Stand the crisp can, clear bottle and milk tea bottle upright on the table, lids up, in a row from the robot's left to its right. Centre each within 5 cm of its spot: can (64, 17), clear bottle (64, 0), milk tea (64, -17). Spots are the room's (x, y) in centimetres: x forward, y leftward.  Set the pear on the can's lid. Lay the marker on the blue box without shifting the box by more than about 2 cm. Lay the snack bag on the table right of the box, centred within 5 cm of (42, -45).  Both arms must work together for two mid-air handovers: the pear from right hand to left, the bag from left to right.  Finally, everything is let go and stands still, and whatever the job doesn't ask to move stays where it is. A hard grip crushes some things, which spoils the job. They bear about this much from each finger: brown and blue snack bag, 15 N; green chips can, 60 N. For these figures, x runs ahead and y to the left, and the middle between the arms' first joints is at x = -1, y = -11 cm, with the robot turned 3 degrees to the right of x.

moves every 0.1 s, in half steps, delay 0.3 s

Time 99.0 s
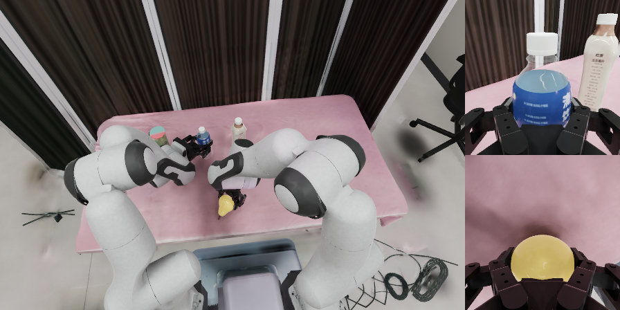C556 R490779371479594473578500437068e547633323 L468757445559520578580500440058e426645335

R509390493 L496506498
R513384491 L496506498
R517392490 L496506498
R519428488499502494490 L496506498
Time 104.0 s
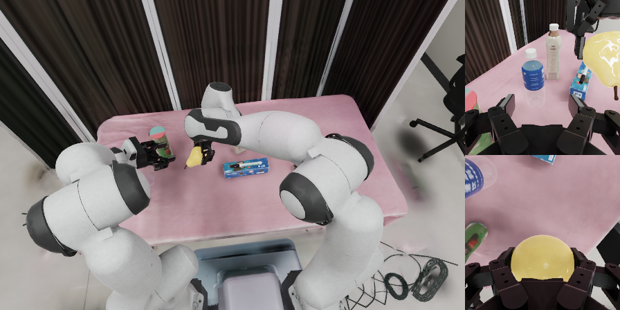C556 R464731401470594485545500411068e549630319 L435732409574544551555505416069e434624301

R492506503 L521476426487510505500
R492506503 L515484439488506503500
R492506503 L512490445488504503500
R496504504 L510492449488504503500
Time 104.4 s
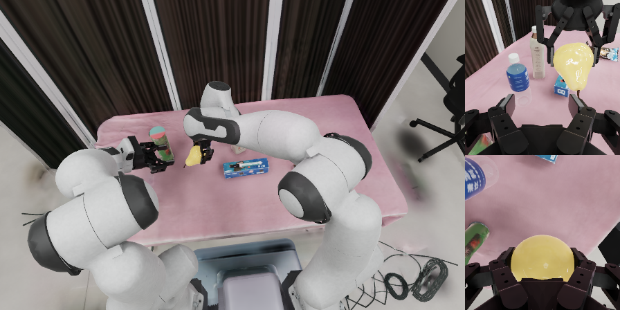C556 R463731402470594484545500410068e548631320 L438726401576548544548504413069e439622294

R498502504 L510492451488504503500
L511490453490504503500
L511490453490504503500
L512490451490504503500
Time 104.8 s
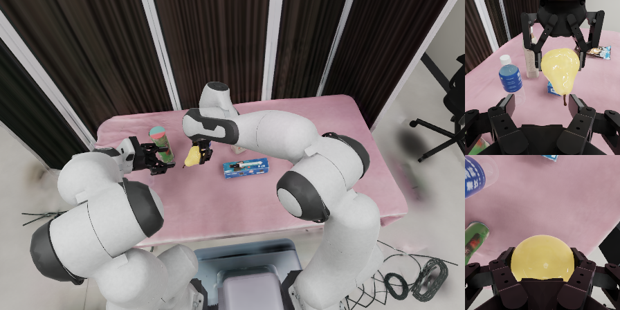C556 R462732402470594484544499410068e547631321 L439725398576550542546504412069e442621290

L509494455488504501500
L507496460490502501500
L504500466490500501500
L502502468490500501500
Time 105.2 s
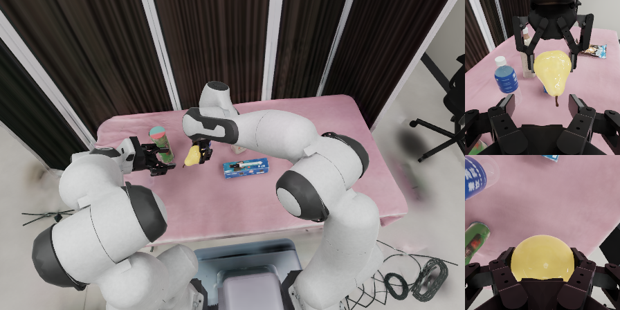C556 R462732402470594484544499410068e547632321 L440723396576551540545504411069e444621288

L501502470490500501500
L501502470490500501500
L501500474492500499500
L500498482
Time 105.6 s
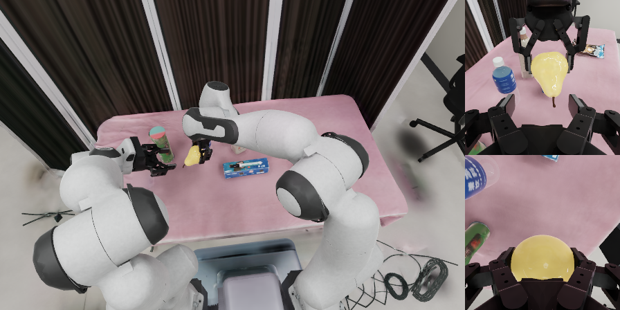C556 R462732402470594484544499410068e547632321 L441723395576552539544503410069e445621287

L499498490
hold
hold
hold
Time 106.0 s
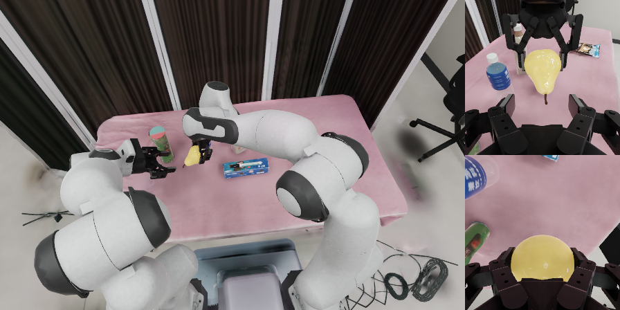C556 R462732402470594484544499410068e547632321 L441723392576553537544500410069e446621285

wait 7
L515508508
L531514514
L548524522
L561532529
L561540533
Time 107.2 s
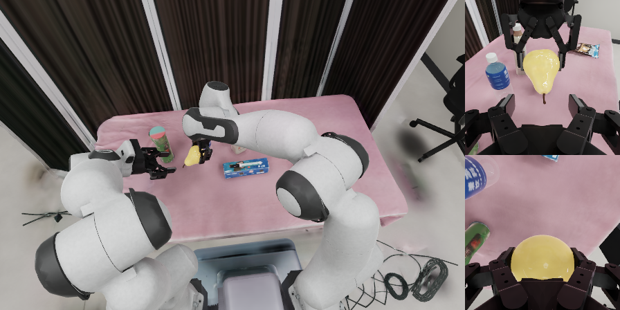C556 R462732402470594484544499410068e547632321 L441723391576553537544500410069e446621285

L556544535
L547544532504494502500
L539540531504494504500
L533538528504496504500
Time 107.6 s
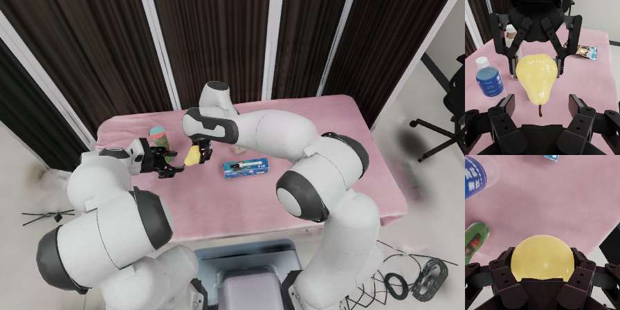C556 R462731402470594484544499410068e547631321 L449725393578552535542498409069e446621286

L531536528506496505500
L522530523506496505500
L512522519506496505500
L504518517506496505460
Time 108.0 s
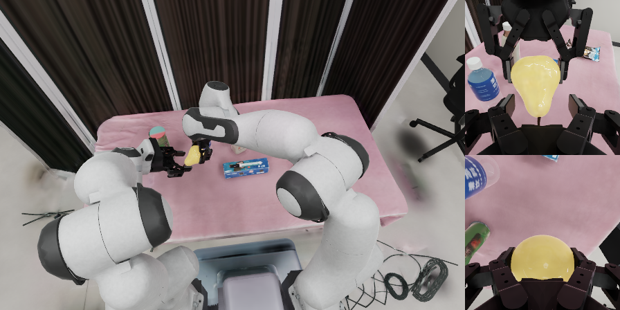C556 R462731402470594484544499410068e547631321 L455729396578552535543497410069e446621289

L500512514506496505460
L500512514506496503460
R498496504 L505510511506498503460
R494496503 L505512509504500502460
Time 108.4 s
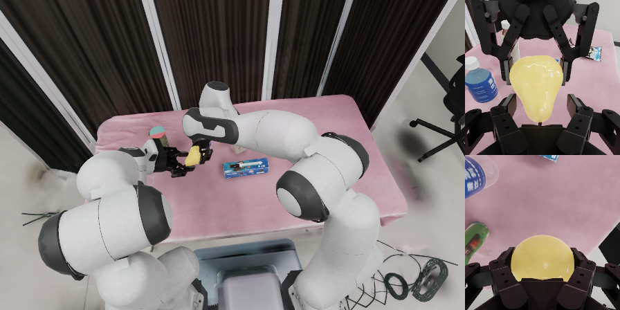C556 R463732402470594483545498411068e547631321 L457731397577553536543497410056e445621291

R490496501 L503512506502500502460
R488496497 L502512504500500502460
R487496494 L502512502500500502460
R487494494500498502518 L502510500
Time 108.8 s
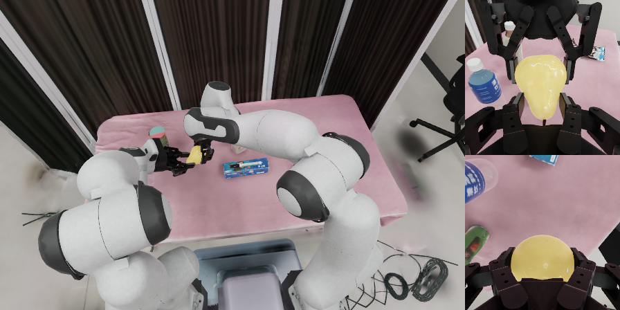C556 R464732403470594484544499410068e548631321 L457731398577552537544500410045e445621291

R487494494500498502518 L502510500
R487494494500498502518 L502510500
R491494495500500502512 L504508500498500500460
R504502504 L500498500500500498467
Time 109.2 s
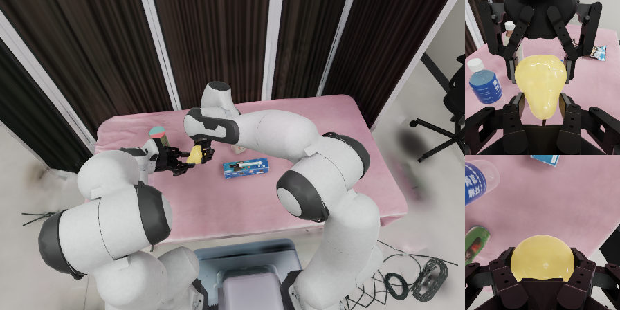C556 R464732403470594485544499410071e548631321 L457731399576553538544500410044e445621291

R517508514 L494492501502498500476
R500500500500500500500 L500500500500500500485
R500500500 L500500500500500500493
R496500496
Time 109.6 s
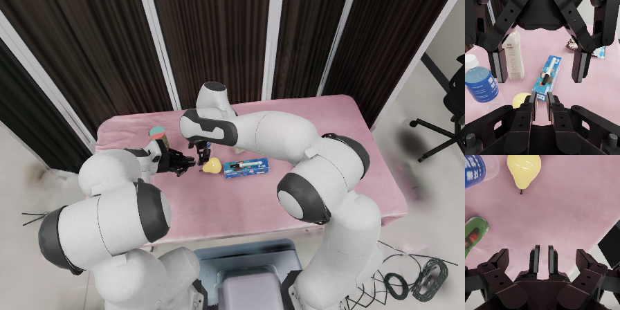C556 R460730400469594485546500411085e547631320 L458734398576553536543499410011e444622292

R496500496
R494502499500482500500 L479486490
R490502501500466500500 L460472479
R490504503498458500500 L437458469500500500540
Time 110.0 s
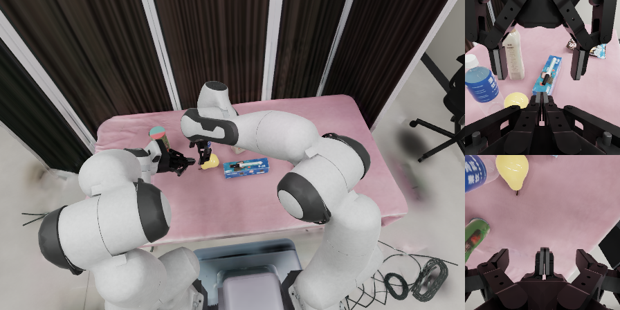C556 R461730401469594485545500411085e547631320 L458734398576553537543500410001e444622292

R489508507498456500500 L421444455500502500540
R490512513498456498500 L416434446498502498540
R494514513500466498500 L437442453498504498540
R494514515500466498500 L441446451496502498540
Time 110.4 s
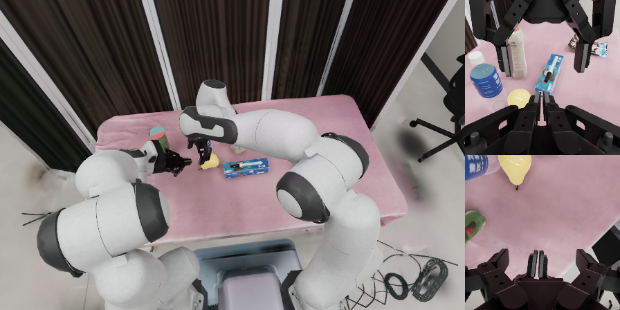C556 R460729400471594480557501418085e547632321 L452732397576553538544501410014e444621291

R496512514500464498500 L442450447494504497540
R496510514498460498500 L432450440492504497540
R496510514498468498500 L443456449492502497534
R496512516500466498500 L440458447492502497524
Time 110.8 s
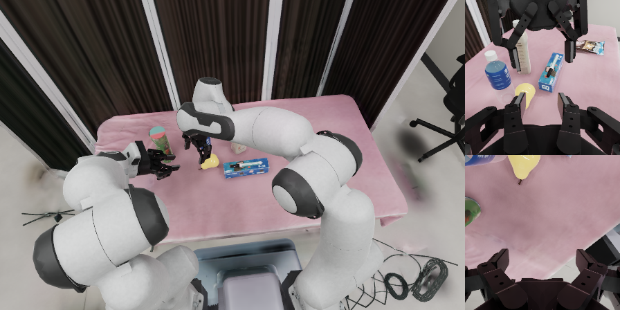C556 R459730400473594477567501426085e545634324 L442727393575553539545503410047e445621287

R498514516500464498500 L438460443492502497515
R498514514500460498500 L431460436492504497506
R498512514498468498500 L444464445492502497500
R498512516498466498500 L440466443492502497500
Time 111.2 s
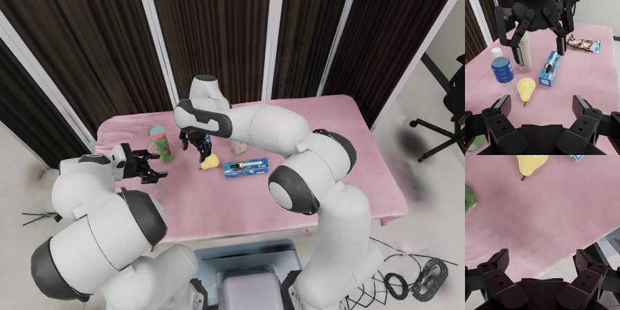C556 R458730401477593473578501438085e544636327 L432722387575553539544503410085e444621284

R498512516498464498500 L439466439494504497500
R498514516500460498500 L429464433494504497500
R498512516500468498500 L444470443494504497500
R498514516498462498473 L446472445494504497500
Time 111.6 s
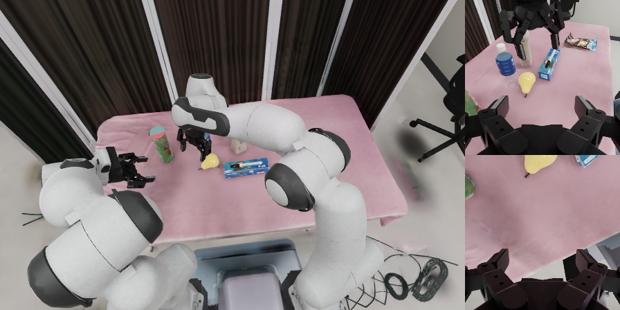C556 R458730401482593469586500450085e542639330 L422720381575553539545502411085e443621283

R498516516498452498473 L452476448494506497500
R498518518498444498476 L465480456494506497500
R496520520498440500486 L478484465496506498500
R496522522498440500500 L491490475496506498500
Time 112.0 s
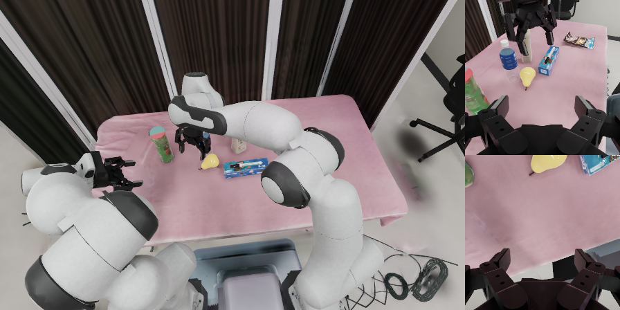C556 R457731401486593467593500462077e540641333 L414717376575553540546502411085e442621282

R496522522498440500500 L499494478496508498500
R497520522498440500500 L501494478494508497500
R497520522498438498500 L501494478494508497500
R497520522498438498500 L498494484496506498500
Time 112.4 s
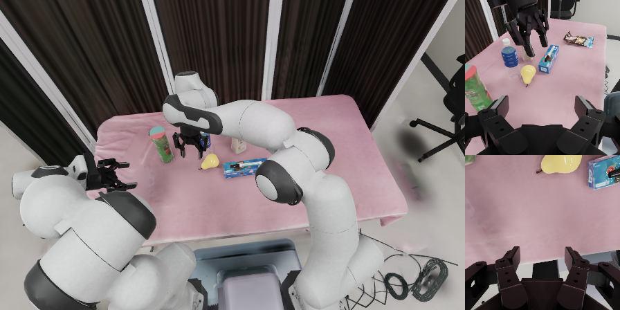C556 R457733402497593464600500491058e537647338 L410715374574553540546502411085e442621281

R496520520498438498500 L495496489
R494522519498438500500 L496498496
R496522520498440500500
R497522522500440498500
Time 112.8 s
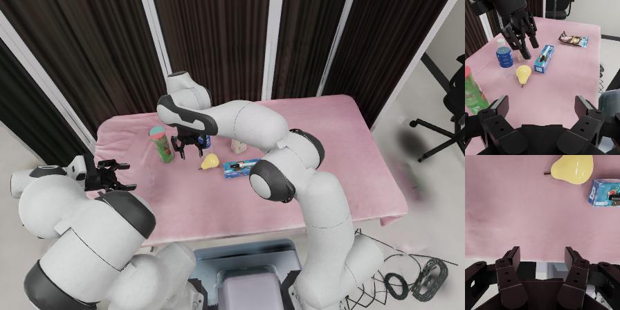C556 R457734403507593464598500520058e533653341 L410715371576553537543500410085e442621282

R499520522500440498500
R500520520500440498500
R500520518498438496500
R502520518498438496500
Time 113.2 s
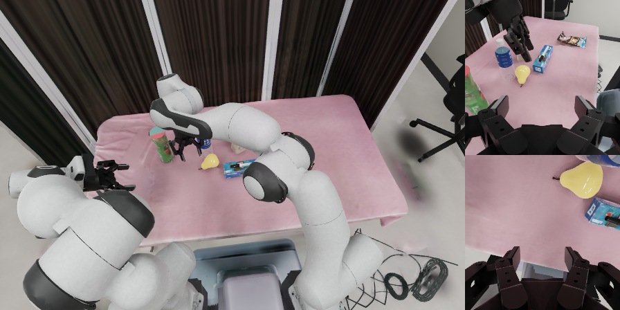C556 R456736404515593466590501543058e529658343 L410715371577553536543500410085e441621282

R502520518498440496500
R502520518498440496500
R502518518500440496500
R504518519500440496500
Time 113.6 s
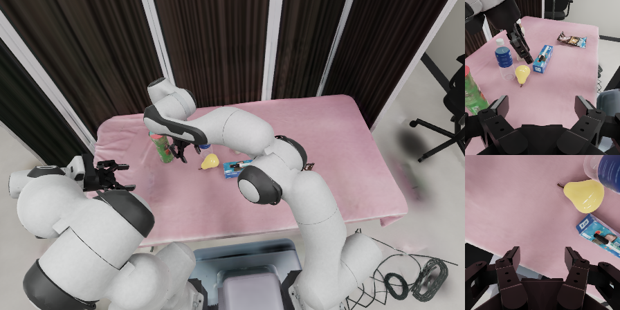C556 R456738405526593473571500570058e525662343 L410715371577553536543500410085e441621282

R504516517500440496500
R504518517500440496500
R504522517500440496500
R504524515500438496500
